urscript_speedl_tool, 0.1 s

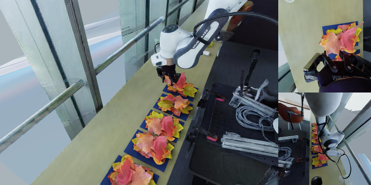R 169 609 746, 12 98 13, 79 -1 -61, 55. Camera 682, 0 68 73, 100 0 0

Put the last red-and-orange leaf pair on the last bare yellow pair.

speedl(in_tool([0.018, 0.064, 0.040, 0.04, 0.09, -0.02]), a=5)
rq_move(148)
